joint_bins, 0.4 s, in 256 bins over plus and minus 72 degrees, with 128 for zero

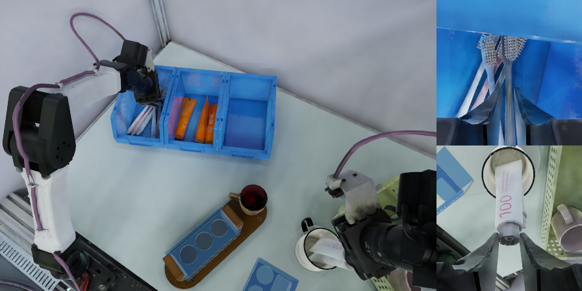R joints 17 100 105 -82 -10 -39, 318 -206 225, 16 23 -96, 83 -55 1, 22. L joints 15 128 95 -28 2 -20, 500 423 30, 49 9 -87, 52 -83 21, 12. Camera 149 -28 770, 38 24 -89, 52 -86 -2

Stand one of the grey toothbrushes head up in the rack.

129 129 119 136 128 124 0 128 128 128 128 128 128 36
